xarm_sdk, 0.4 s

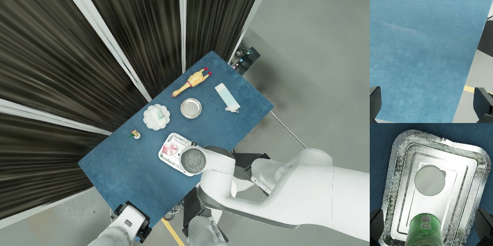R 351 36 186, 0 0 -100, -57 82 0, 85. L 317 337 300, -2 0 -100, -96 -27 2, 85. Camera 383 35 923, 16 -12 -98, -64 -77 -1
right.set_servo_cartesian([350.6, 35.7, 186.5, 179.9, 0.1, -145.5])
right.set_gripper_position(850)
left.set_servo_cartesian([317.2, 337.1, 299.6, 179.0, 0.5, -74.1])
left.set_gripper_position(849)

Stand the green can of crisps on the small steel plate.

right.set_servo_cartesian([397.0, 60.4, 239.2, 179.7, -0.3, -145.5])
left.set_servo_cartesian([317.1, 336.9, 299.4, 179.0, 0.6, -74.2])
